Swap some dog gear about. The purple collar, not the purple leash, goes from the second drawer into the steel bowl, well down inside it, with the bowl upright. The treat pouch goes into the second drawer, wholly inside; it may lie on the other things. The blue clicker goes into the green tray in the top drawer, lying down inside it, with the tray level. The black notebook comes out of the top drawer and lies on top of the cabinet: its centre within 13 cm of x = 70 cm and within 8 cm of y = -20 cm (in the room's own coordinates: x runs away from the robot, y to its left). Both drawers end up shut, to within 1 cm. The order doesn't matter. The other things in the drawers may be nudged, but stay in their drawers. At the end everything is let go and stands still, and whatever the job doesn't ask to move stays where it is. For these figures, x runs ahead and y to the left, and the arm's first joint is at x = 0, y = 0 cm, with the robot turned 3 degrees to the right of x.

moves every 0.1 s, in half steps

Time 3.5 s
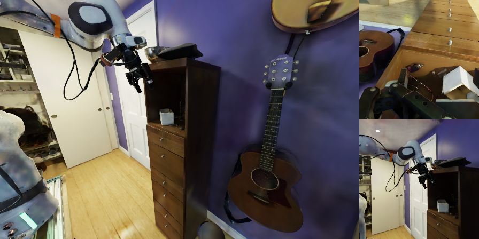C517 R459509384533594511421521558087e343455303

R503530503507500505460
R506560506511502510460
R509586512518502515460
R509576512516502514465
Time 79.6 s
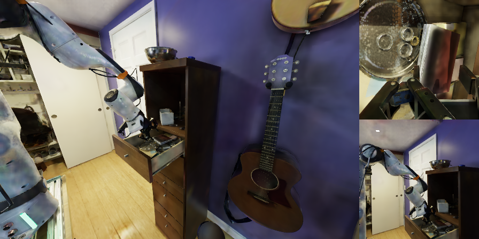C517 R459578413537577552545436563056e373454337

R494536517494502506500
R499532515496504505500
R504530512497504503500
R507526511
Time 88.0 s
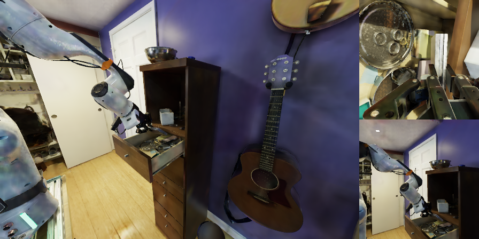C517 R455564409533569564533428561016e363451320

R500504500
hold
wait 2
R502476477503494499490
R502450452503488497490
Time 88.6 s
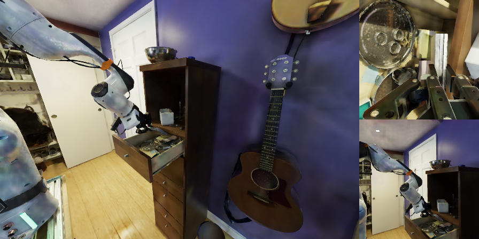C517 R455563408533570564532428562016e362451318

R502418430506486496490
R496392418510488497490
R485364422514496497490
R478346431515504495490
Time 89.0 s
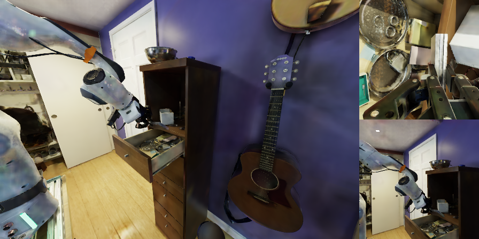C517 R458549398531567568528425561016e352453306

R477338439515510495490
R477336445511512493490
R483340447511514493490
R489344447508514494490
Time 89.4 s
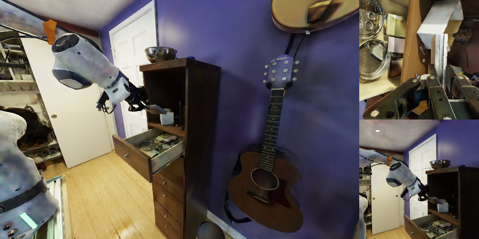C517 R457524391536559572528419552016e332460297

R499348451510514497490
R508344454510514497490
R521342459509512499490
R530342464508512501490
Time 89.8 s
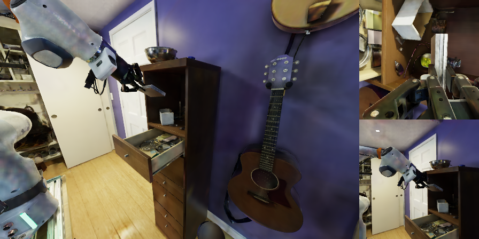C517 R457500384542552574528415544016e320466296

R539344467508510503490
R546346468508510503490
R552346468509510503490
R556348467509510505490
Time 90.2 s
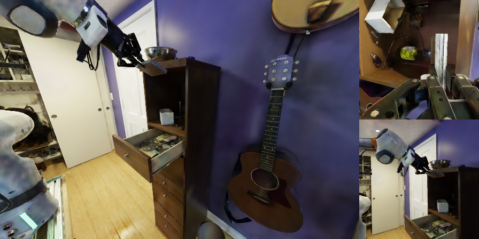C517 R460476379546545577528411535016e318467298

R568352478509508505490
R579354488509508505490e578450526
R589390517504508506490
R595424543502506507490
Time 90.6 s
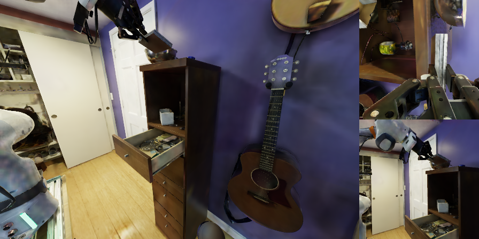C517 R467455377549538579528408527016e324463300

R598452565498504506490
R583472558498504506490
R583482564
R582490572
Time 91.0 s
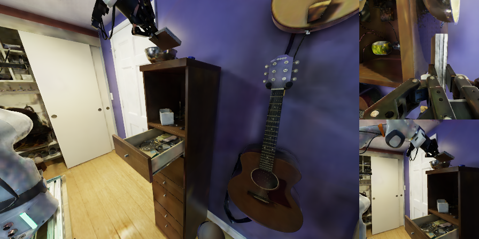C517 R476452384548539579530409528016e334457303

R585492584
R574494573
R577496576502504501490
R578496579
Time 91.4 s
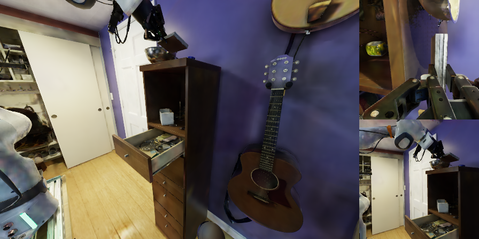C517 R483452393548540578530409528016e342454307

R583496587
R571496574
R576498578
R578498583503502499490
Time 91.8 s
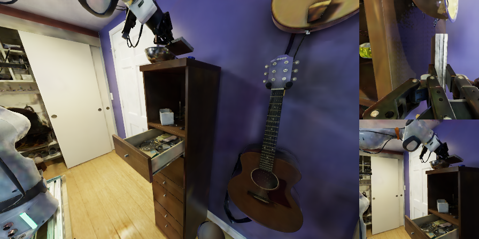C517 R490453402548539578530409527016e350452312

R583498589
R572498577
R572506577
R571510574
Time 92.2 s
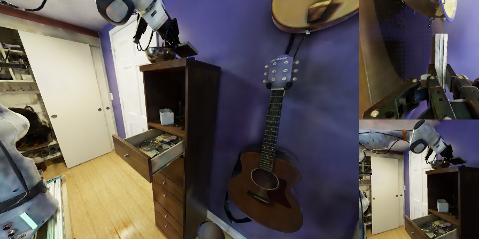C517 R498455411548539578531409527016e359451318

R567512573
R561514567
R555516560
R548514551
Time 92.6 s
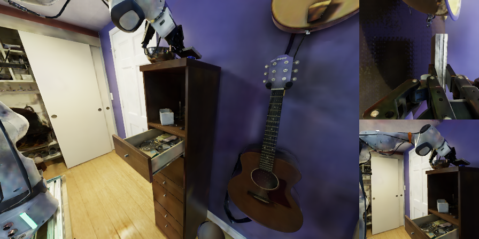C517 R503457418548539578531409527016e365451322

R542512543
R536508536
R533508533
R530510530
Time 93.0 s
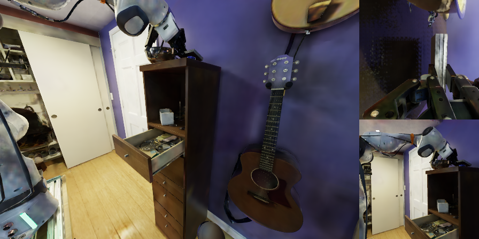C517 R505459420548539578531409527016e368451325

R528512529
R528516529
R525512526
R524508523
